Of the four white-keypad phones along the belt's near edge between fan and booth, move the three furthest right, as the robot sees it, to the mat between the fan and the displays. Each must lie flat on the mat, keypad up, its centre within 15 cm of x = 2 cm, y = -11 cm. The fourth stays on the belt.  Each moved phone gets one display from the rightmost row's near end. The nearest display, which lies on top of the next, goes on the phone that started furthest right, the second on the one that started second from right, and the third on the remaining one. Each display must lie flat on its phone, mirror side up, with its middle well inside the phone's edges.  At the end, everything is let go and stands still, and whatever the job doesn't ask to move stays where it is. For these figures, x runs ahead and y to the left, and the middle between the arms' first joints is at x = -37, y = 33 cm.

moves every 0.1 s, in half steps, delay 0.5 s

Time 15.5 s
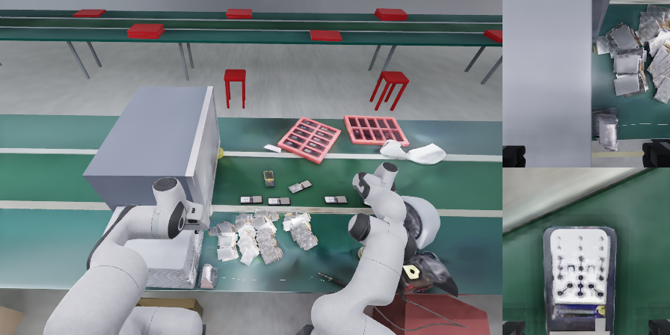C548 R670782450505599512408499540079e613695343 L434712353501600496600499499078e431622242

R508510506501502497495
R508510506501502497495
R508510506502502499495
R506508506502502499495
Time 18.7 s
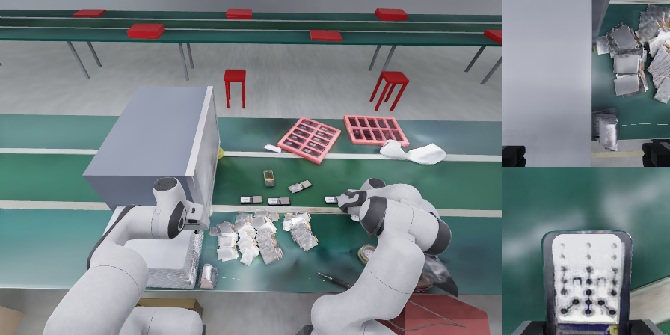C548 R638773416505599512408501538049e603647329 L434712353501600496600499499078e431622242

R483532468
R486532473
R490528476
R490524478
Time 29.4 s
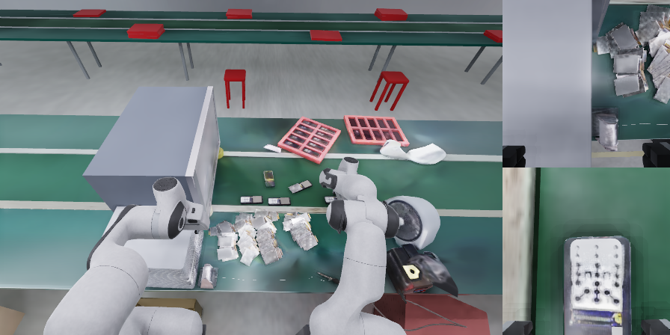C548 R621782442499599488497512599069e589672348 L434712353501600496600499499078e431622242

R505520509
R506518511
R506518511
R506518511
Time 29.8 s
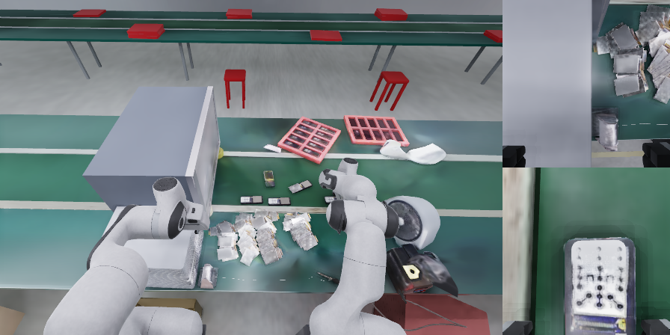C548 R620783441499599487497513599069e589673348 L434712353501600496600499499078e431622242

R503516509
R503512508
R503506508
R503506508
R503504508501500497495
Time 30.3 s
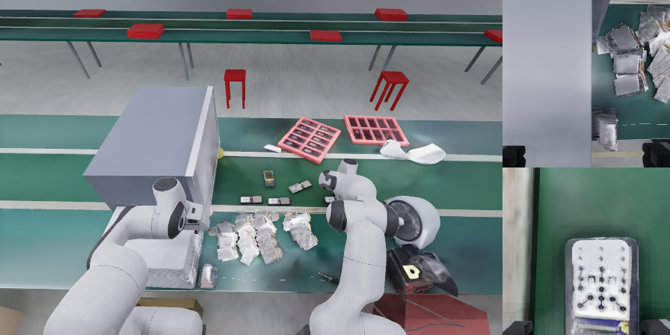C548 R620784441499599488497512599069e589673348 L434712353501600496600499499078e431622242

R503504508501500497495
R502504506501500497495
R501504502499500498495
R503504501499500498495
R502502499499500498495
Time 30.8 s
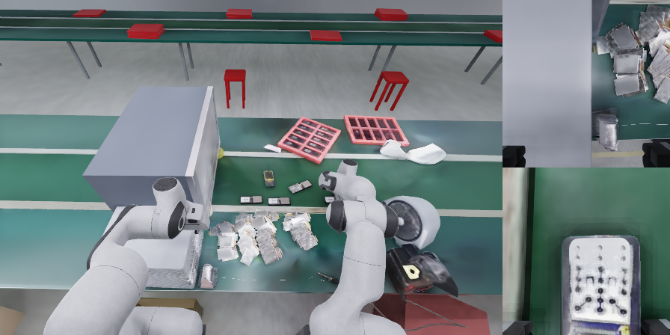C548 R621785441499599488497512599069e589674348 L434712353501600496600499499078e431622242

R501502497497500499495
R501502497497500499495
R501502497497500499495
R501502496497500499495
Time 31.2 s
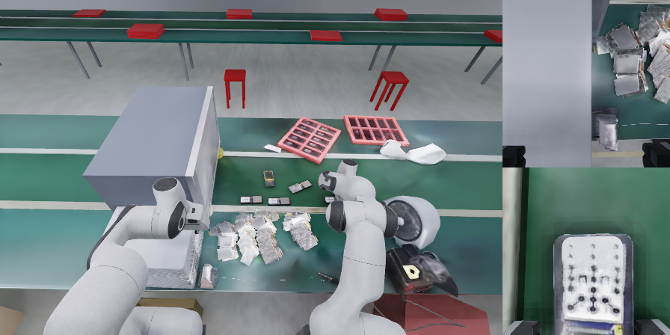C548 R621785442500599489497511599055e590674349 L434712353501600496600499499078e431622242

R501502496497500499495
R501502496497500499495
R501502496497500499508
hold
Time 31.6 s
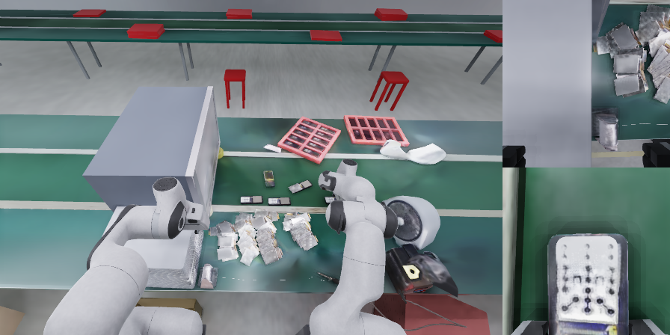C548 R621785442500599489497511599049e590675349 L434712353501600496600499499078e431622242

hold
hold
hold
hold
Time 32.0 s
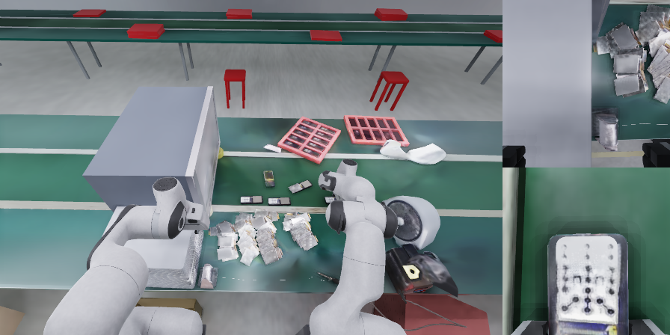C548 R621785442500599489497511599049e590674349 L434712353501600496600499499078e431622242

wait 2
R501492496
R501480496
R501456489497494499500
R500432481497490499500
R496412459498474501500
R494396434498462501500
R488404392498442501500
R483418358498426501500
R476440326499410503500
R469456305499400503500
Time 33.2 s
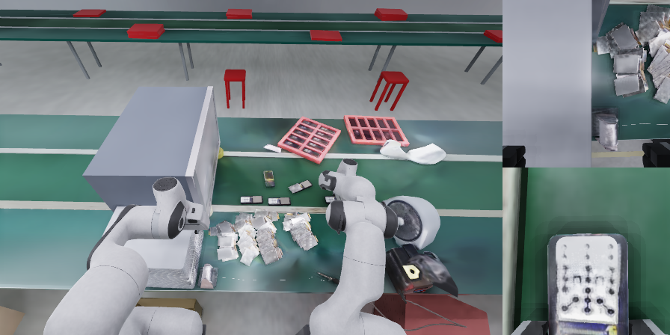C548 R621784443500600490494510599049e590673348 L434712353501600496600499499078e431622242

R467462300499398504500
R465464300499400504500
R466468321501410504500
R469476342501422502500
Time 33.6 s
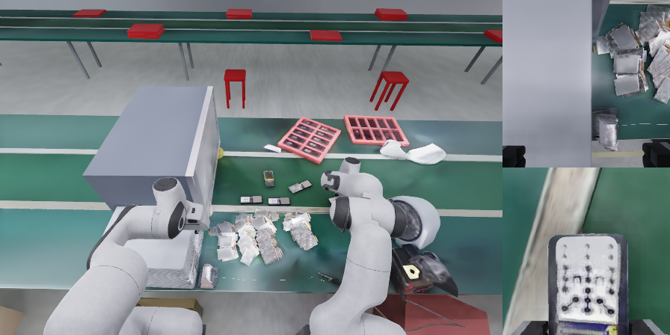C548 R622775435504599491466510593049e590661343 L434712353501600496600499499078e431622242

R472490374501440502500
R475504403501456502500
R478514431501472502500
R483520451501484502500
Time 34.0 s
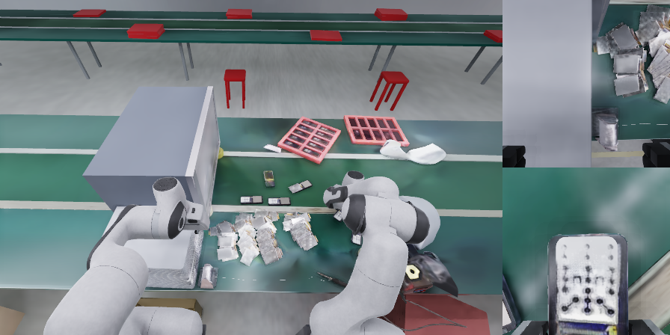C548 R620775413507600493425509565049e592646333 L434712353501600496600499499078e431622242

R486516467501490502500
R489516474503494501500
R490514478
R493510479
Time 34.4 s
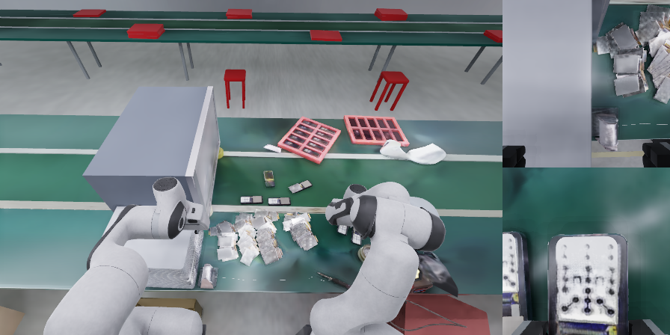C548 R618777398507600496409508540049e594640327 L434712353501600496600499499078e431622242

R493508479
R495506479
R495506480
R495506480
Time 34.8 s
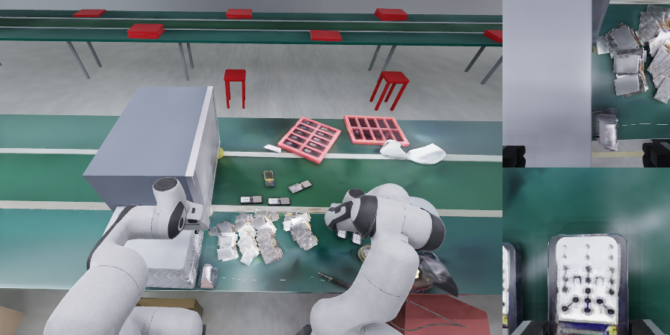C548 R617781396506600497407507537049e594641327 L434712353501600496600499499078e431622242

R495502480
R496500482
R496500482
R496500482
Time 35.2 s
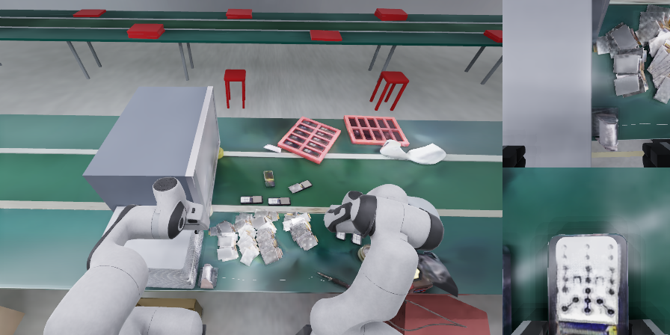C548 R617783395506600497407507536049e595643329 L434712353501600496600499499078e431622242

R498500482
R498500482
R496500482
R496500482
R496500482
R499498490500500500514
R499496498498500501510
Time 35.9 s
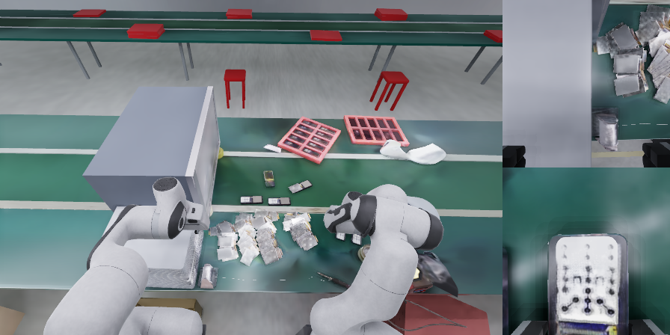C548 R617784395506600497407507536049e595643329 L434712353501600496600499499078e431622242

R499486498498500501506
R496474499
R489450504498502501500
R485424505497504499500
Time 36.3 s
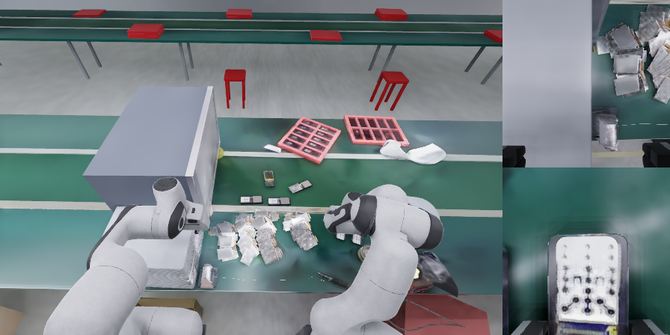C548 R617784395506600497407507535051e595643329 L434712353501600496600499499078e431622242

R467400514497512499500
R450384519497522497500
R419394530496534499511
R395410538496544499511
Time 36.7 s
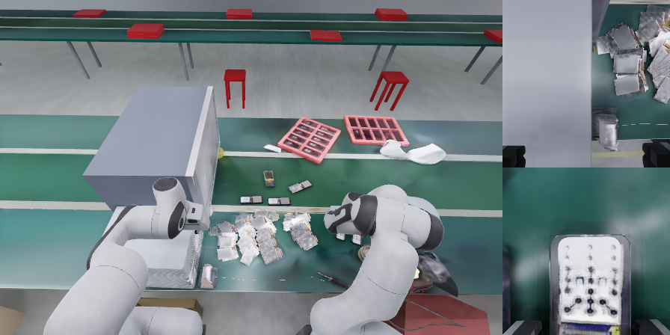C548 R617784395506600497407507535058e596643329 L434712353501600496600499499078e431622242

R367438550494554500508
R349462560494560502500
R339476568494566502500
R338484575494568502500
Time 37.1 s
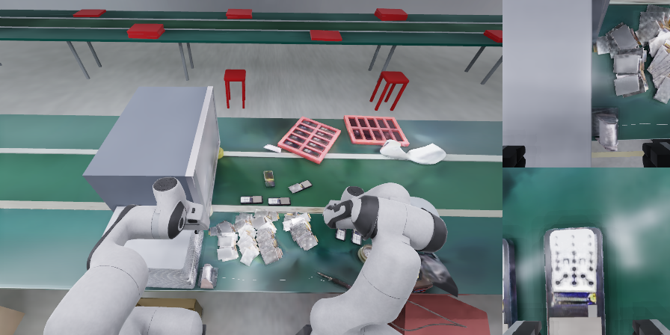C548 R614775399507600498409507540060e593639326 L434712353501600496600499499078e431622242

R341494580494570502500
R343500584492570503500
R345502585493570504500
R348502586493570504500
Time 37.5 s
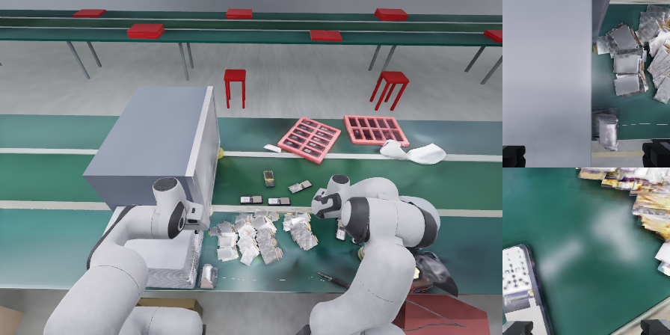C548 R596767407508600496421508561069e584636325 L434712353501600496600499499078e431622242

R355504584493568504500
R362506579492564503500
R382518568492554503500
R397528558492546503500
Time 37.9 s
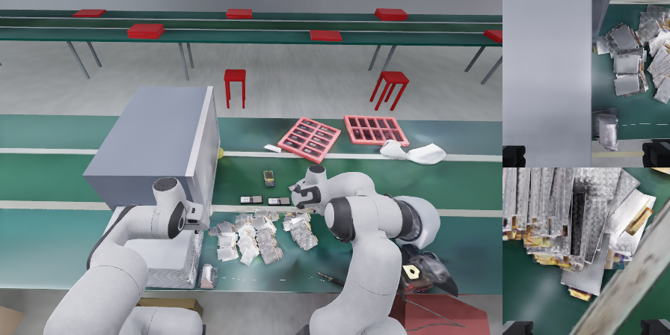C548 R572766418506600494446508584069e575640330 L434712353501600496600499499078e431622242

R423542546492534503500
R444550534495526504500
R463550521495518504500
R475546513495514504500
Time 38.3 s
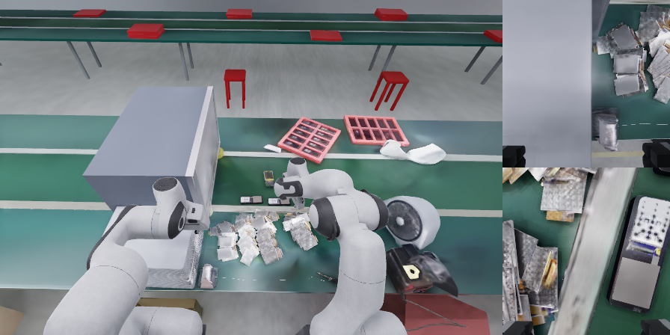C548 R551767430503600492475509596069e567648337 L434712353501600496600499499078e431622242

R480530509497510503500
R482516508498508505500
R482500508499506504500
R479490507499506504500
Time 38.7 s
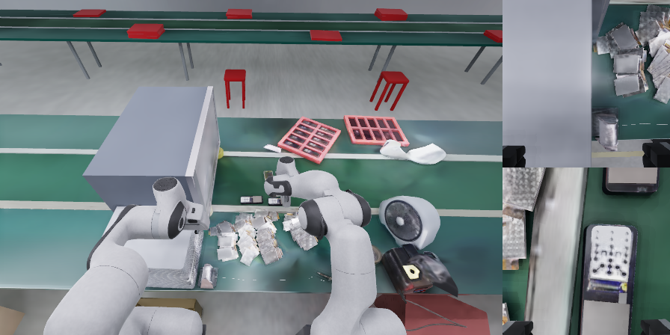C548 R541775436502600491490510599069e561658343 L434712353501600496600499499078e431622242

R480486505499504504500
R480486505499504504500
R480486503499504504500
R480486503499504504500
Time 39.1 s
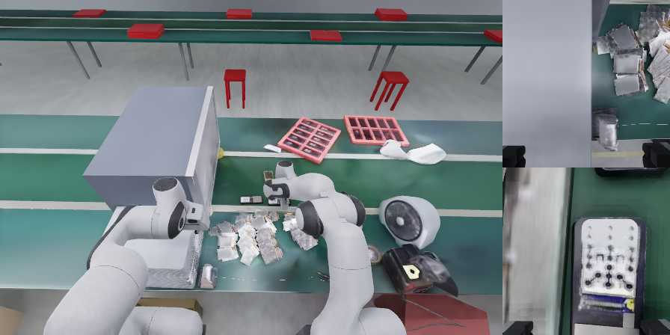C548 R541783436502599489493511599069e561664346 L434712353501600496600499499078e431622242

R484486503
R490490501
R496492499
R501494496
R504496494
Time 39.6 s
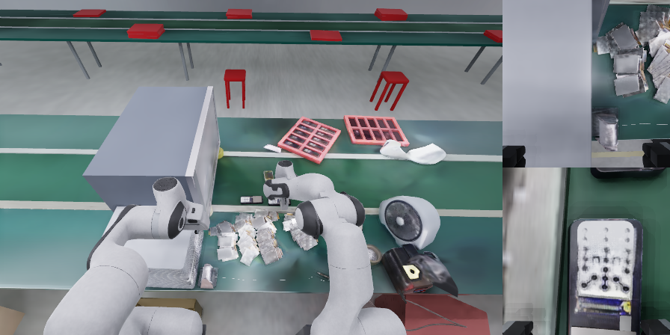C548 R540782437501599489494511599069e561664346 L434712353501600496600499499078e431622242

R504496494
R503496497
R501496497
R501496497
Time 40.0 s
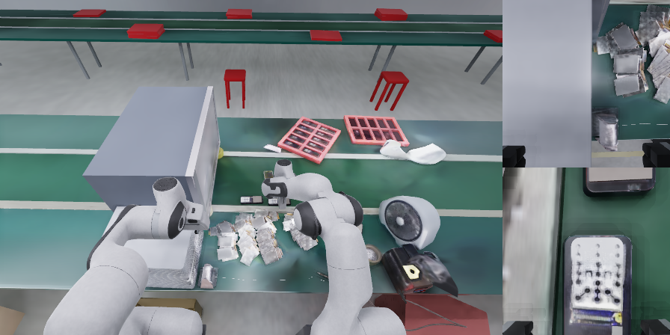C548 R538781438500599490495510599069e559664346 L434712353501600496600499499078e431622242

R501496497
R501496497
R501496497
R501496497
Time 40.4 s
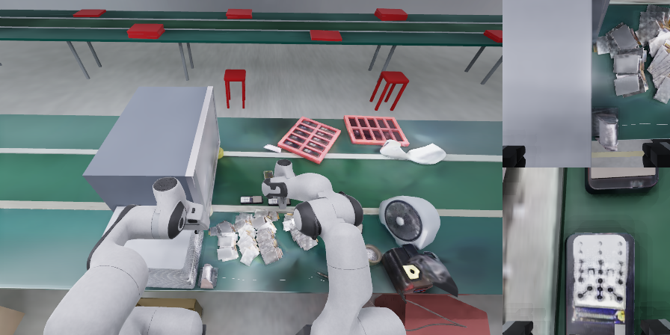C548 R538782437500599489495511599069e559664346 L434712353501600496600499499078e431622242

hold
hold
hold
hold
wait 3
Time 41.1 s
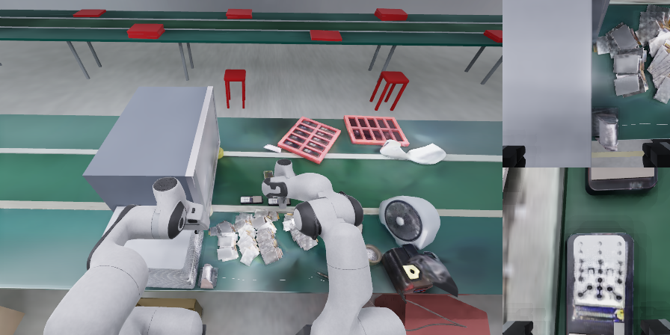C548 R538781438501599489495511599069e559664346 L434712353501600496600499499078e431622242

R499502496
R498506505
R497510516
R497514516
R497518516
R498522518
R498524518
R498526518
R496528518
R497530516
R496530514
R497526516
R495524516
R496522518
R496522518
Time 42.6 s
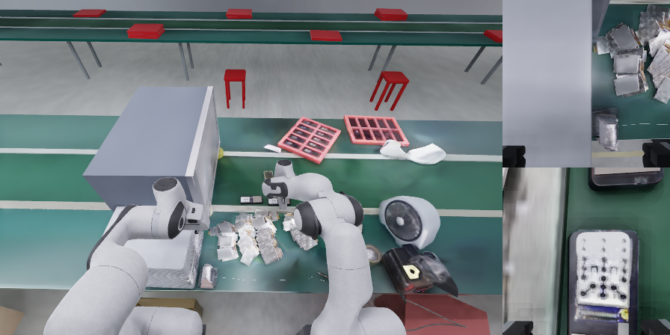C548 R539782437500599488495512599069e560664346 L434712353501600496600499499078e431622242

R496522518
R496522518
R496522518
R497522516
R497520510
R498518507
